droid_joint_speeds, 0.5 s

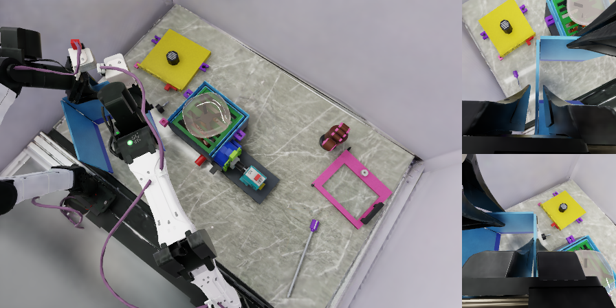R joints 62 135 134 -25 3 1, 313 272 238, 45 78 -44, 86 -50 1, 5. L joints 31 72 70 -61 39 52, 272 373 221, 61 -36 -70, -51 -86 0, 30. Camera 201 -149 883, 20 15 -97, 58 -81 0

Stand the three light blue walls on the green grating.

[0.00, 0.00, 0.00, -0.01, 0.00, -0.02, 1.00, 0.16, 0.12, 0.51, -0.47, 0.13, 0.23, 0.65]
